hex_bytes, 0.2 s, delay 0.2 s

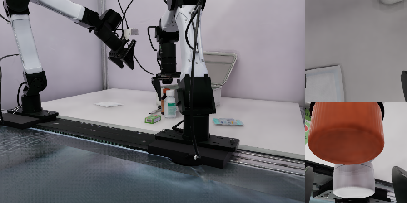R 66 153 884, 2 99 -15, 99 0 14, 70. L -112 53 1108, 63 63 45, 58 1 -82, 85. Camera 237, 0 19 98, 100 0 0

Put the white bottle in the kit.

7FA80385E7F77F38012F4800800800800800800002
